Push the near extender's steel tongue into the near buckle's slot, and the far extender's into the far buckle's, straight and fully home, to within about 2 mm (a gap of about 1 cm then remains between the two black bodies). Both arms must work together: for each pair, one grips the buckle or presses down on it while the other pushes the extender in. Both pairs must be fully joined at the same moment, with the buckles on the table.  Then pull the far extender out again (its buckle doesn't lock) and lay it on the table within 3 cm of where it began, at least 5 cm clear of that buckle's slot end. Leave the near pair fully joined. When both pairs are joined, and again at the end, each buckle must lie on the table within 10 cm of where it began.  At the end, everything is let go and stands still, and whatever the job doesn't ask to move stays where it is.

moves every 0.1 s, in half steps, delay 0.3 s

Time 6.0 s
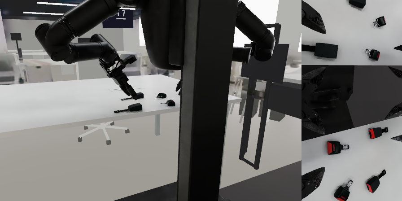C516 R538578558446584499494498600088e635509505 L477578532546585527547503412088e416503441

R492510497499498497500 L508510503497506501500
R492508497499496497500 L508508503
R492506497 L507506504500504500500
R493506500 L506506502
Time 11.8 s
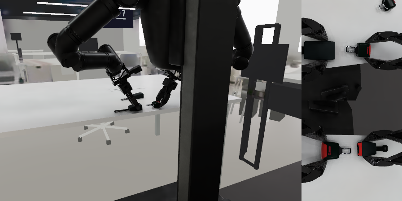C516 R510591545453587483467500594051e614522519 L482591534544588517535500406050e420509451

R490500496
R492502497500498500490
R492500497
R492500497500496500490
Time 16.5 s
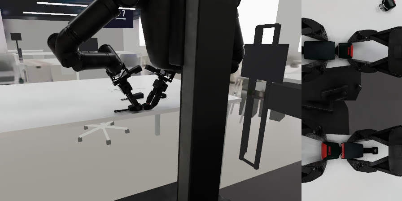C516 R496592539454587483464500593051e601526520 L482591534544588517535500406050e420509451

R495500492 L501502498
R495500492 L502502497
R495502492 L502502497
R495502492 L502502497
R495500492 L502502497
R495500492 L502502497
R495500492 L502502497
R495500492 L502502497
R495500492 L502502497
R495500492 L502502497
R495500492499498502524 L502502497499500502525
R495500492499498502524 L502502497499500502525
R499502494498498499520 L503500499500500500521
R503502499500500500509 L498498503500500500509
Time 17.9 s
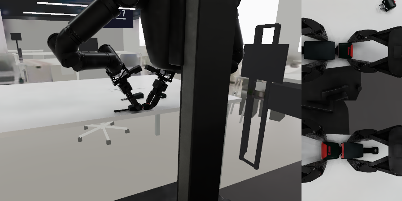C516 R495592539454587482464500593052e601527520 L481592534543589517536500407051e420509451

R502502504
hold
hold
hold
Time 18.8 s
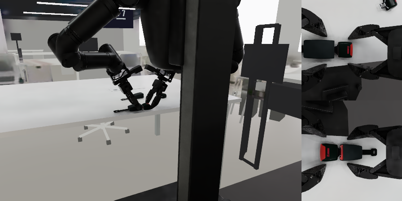C516 R495591538453586481463500593073e601526520 L482591533543589516536499407073e420509451

R505484522501494498500 L498484522501500498500
R508488531504494498500 L499488528
R511490528504494498500 L499490528502498497500
R511490528503494499500 L499488528
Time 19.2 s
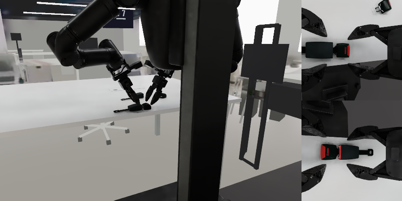C516 R496586539454587480462501592073e601526522 L482585535543589516535499406073e419508452

R511490528501494498500 L499488528
R511490531501494498500 L501488529501498498500
R506490525 L500490522
R507494526501496498506 L499494521501500498506
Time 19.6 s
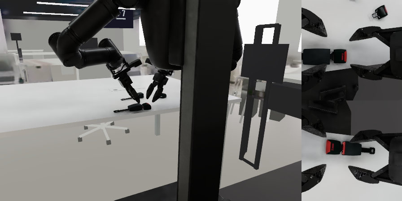C516 R498584544456588480457500590073e602524527 L482583540545588517536499407073e420509455

R510496525501494498506 L500496526502500497506
R513498532504494498505 L500498531502498497505
R511498531504494498500 L500498531
R510498530501494498500 L501496529
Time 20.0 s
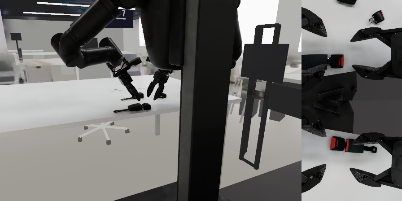C516 R499582548458588478454500589076e602522531 L482582545546587518537500407075e421510458

R511498531501494498500 L501496529502500497500
R513498532 L501498529
R511498531501496498500 L497500527
R510498530501494498500 L501498529501498498500
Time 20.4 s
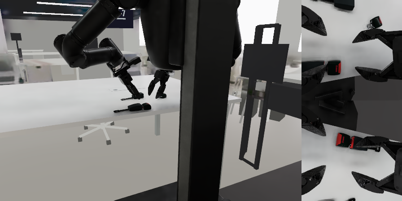C516 R502582554460589477449499586079e603520534 L482581551547586519537500407078e422511462

R511498531503494499500 L501500529
R511500531503494499500 L501500529500500496500
R512500529502494497500 L501498529
R511500531502494497500 L499500528501498498500
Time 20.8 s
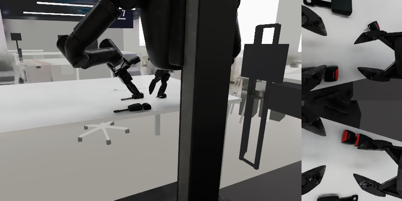C516 R504581560462589476446499584079e603518537 L482581556548585520538500408078e424511466

R510500530501494498500 L500498531
R512500529501494498500 L500500531501498498500
R511500531 L501498529
R511500531501496498507 L500500526502500497507
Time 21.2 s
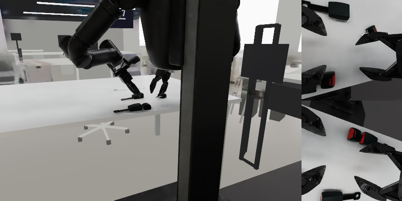C516 R506581565464590476442499581079e603516540 L482581562550584520538500408078e426512470

R512500529501494498507 L501500529502500497507
R511500531501494498505 L499502528499498497506
R512502529501494498500 L501498529
R510500530501494498500 L501500529501500498500
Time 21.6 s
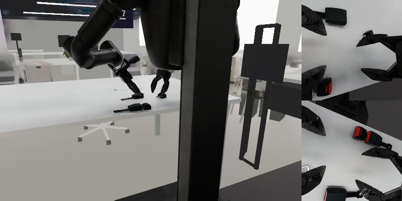C516 R508582571466591475439499579082e603514543 L482581568551583522539500408081e428512474

R512500529502494497500 L500500531502500497500
R511502528502494497500 L499502528
R509502527501494498500 L499502528501498498500
R511502528501494498500 L501500529
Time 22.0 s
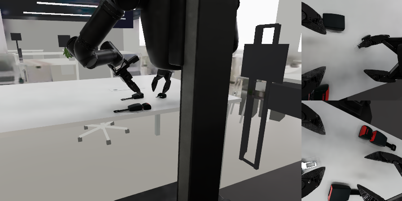C516 R511582577468591474435499576085e602512546 L482581573552582522539500408085e430512478

R511502528 L501500529501498498500
R509502527501496498500 L499500528
R509502527501494498500 L499502528500500496500
R509502527503492499500 L501502529
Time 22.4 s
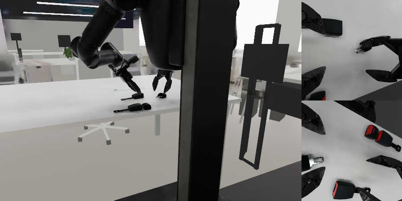C516 R513582582471592474432499573085e600510549 L482581579553582523540500408085e432512482

R511502528501494498500 L498504529501498498500
R509502527501494498500 L501500529
R507502526 L499502528501498498500
R505502515501498498500 L500500519
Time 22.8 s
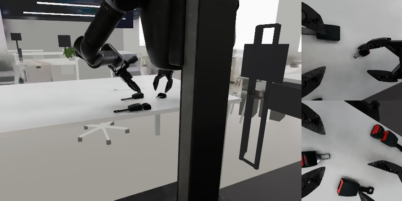C516 R515582588473593474428499570085e598508551 L482581585555580524541500409085e434512486

R506502513501496498500 L499502516
R506502516501494498500 L500500519501500498500
R509504520 L500502519
R505504518501496498500 L501502517499498497500
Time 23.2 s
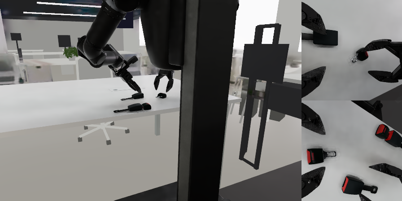C516 R517583592474593473426499568085e596507553 L482582589555580525541500409085e437511490

R505504515e490486515 L499502516
R505502515501496498500e493486515 L500500514
R508502514 L500500514
R504502512 L501500513501500498500
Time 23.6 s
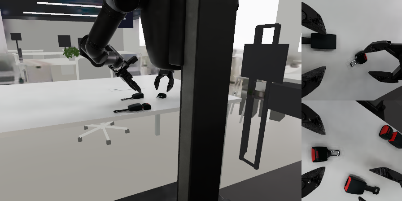C516 R518583596476593473424499566085e594505555 L482582593556579525542499409085e439510493

R502502508500498500500 L501502510
R502502508 L499502509
R502502508500496500500 L499500509
R502502508 L499500509
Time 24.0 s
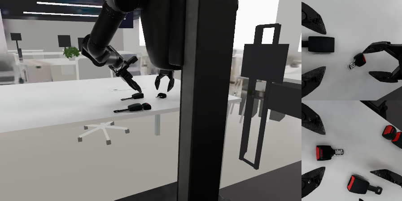C516 R519584598477594473423500564085e593503557 L482582595556579526542499409085e440509496

R501500506 L500502507
R501500506 L500502507501500498500
R501502506501498498500 L500502507
R501502506 L500500507
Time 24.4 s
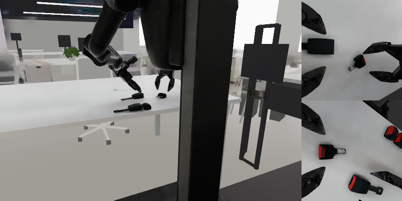C516 R520584600478594473422500563085e591503558 L482583597557578526542499409085e442509497

R501502506 L501498510
R503502507500496500500 L501500510
R503502507 L500502507
R504502509 L500500507e495490508
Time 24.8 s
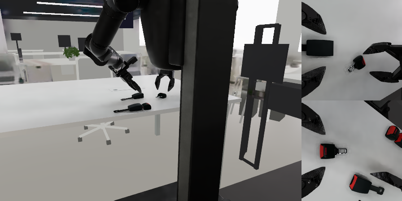C516 R520584601478594473422500562085e590502558 L482583598557578526542499409085e443508499

R501502506 L500500504e493488507
L493502503
L491504499
L494502501
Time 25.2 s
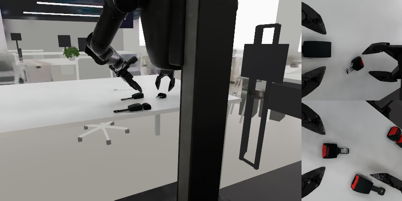C516 R521584603479594473421500561085e589501559 L483583600558577526542499409085e443507500

L496502500
L497502501
hold
hold
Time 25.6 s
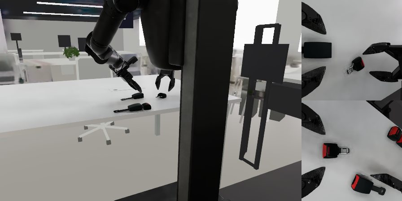C516 R521584603479594473421500561085e588501559 L482583600557578526542499409085e443506501

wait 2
R500512500 L498510499501500498500
R500524500501500498500 L498522499502500497500
R503520499 L499520497
R503518499500498500488 L504520498500498500488
R502524501500500500488 L506522502500500500488
R503526499499500497481 L506526499498500499481
R501520498500500500487 L501522498500500500487
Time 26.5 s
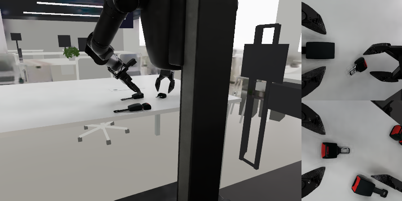C516 R521588603479594473421500561085e587502559 L481587600558577527543500410084e444507501

R502510501500500500460 L502510501500500500460
R504504500499500497460 L503502499500500500460
R500500500501500498469 L504498500500500500469
R500500500500500500478 L502498501500500500479
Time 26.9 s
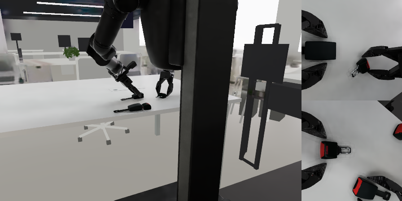C516 R521592603479594473420500561063e584502559 L481591600558577527543500410063e446507502

R503500499500500500478 L499498502500500500479
R502500501500502500478 L502498501500500500478
R495494504500506500490 L502500501500500504490
R490488508500512500490 L503502499497502508490
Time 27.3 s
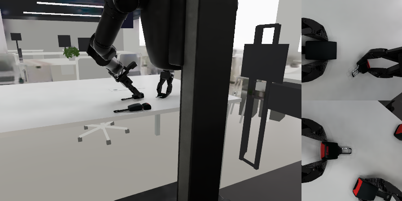C516 R521592603480594473420500560051e584502559 L482591600558577527543500410050e447507502

R484488514499518502490
R480492516499520502490
R478494517500518500490
R476494516502516501490 Le492490505
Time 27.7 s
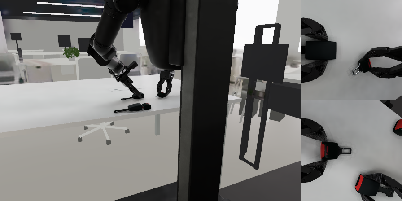C516 R520591604478594474424501566051e584502559 L482591600556579526543500410050e447507503

R479496515501516503490 Le492490505
R481500512499514502490 L493502500
R483502508500512500490 L494500501
R482500510500512500490
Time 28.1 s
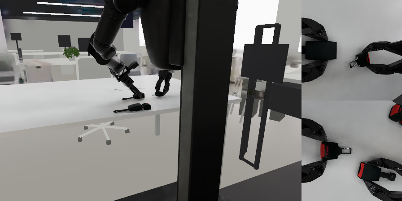C516 R516590608475594478434500575051e583503559 L483591600556579526542500409050e446506503

R485500509502510501490
R486500508502510501490
R491500506500508500490
R489500502500506500490
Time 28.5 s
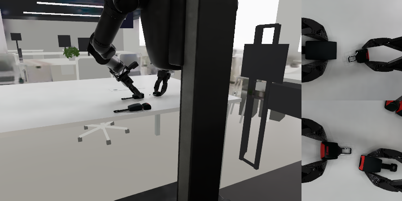C516 R513591610473594480441500581051e581503558 L482591600555579526542500409050e446506503

R489500502500508500490
R489500502500506500490
R488502500499506502490
R492502502500506500490
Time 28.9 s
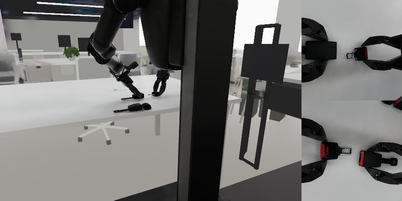C516 R511591611472594481446500584051e579504558 L482591600555579526542500409050e446505503

R493502500500506500490
R489502498502506501490 Le491492504
R491502499 Le491490504
R491500499500504500490 L497502498
